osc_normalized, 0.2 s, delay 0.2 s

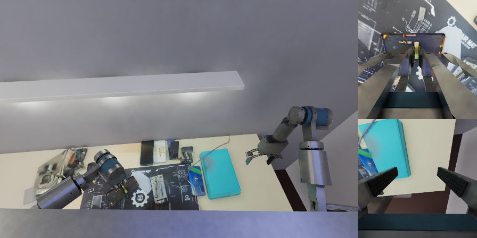R 414 -387 192, -1 -1 -100, 1 -100 1, 92. L 343 275 25, 0 1 -100, 62 -78 -1, 8. Base. Camera 55 0 958, 64 -1 -77, 1 -100 2

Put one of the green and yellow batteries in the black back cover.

[0.000, 0.000, 0.000, 0.000, 0.000, 0.000, -0.97, 0.000, 0.000, -0.009, 0.000, 0.000, 0.000, 0.53, 0.000, 0.000, 0.000]
